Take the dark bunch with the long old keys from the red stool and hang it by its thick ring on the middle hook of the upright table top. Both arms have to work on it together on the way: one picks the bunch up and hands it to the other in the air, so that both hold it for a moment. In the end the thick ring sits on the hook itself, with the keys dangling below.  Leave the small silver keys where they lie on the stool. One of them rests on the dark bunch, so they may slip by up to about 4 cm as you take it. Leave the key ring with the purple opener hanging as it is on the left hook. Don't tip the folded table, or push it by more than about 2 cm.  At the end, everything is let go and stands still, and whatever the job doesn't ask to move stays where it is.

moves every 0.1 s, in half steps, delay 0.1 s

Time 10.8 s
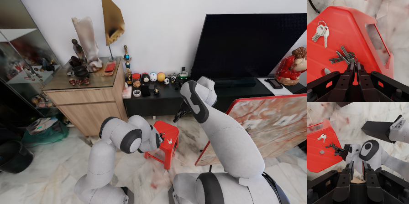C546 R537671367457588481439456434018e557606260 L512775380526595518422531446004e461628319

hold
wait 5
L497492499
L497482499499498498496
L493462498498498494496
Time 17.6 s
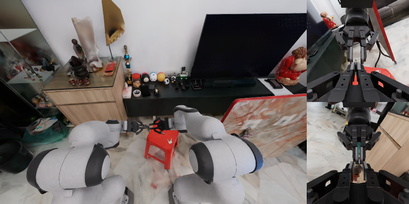C546 R492707376405531507493458590018e557604285 L486707377593531521507542409004e437605278

hold
R496498501
R494496502
R494496502
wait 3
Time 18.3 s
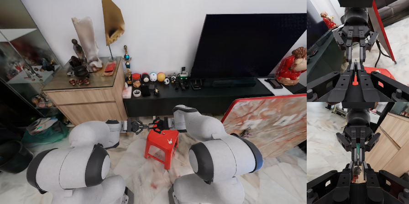C546 R492707377405531507493458590018e557604285 L486707377593531521507542409004e437605278

R500500500500502500482
R500500500500502500482
R499500498500500500486
R500500500500500500495
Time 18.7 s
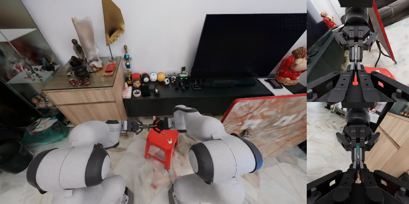C546 R492707377405531508494458591004e557604285 L486707377593531521507542409004e437605278

hold
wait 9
R500498500 L499500498500500500540
R502498499 L499500498500500500540
L485500499500500500540
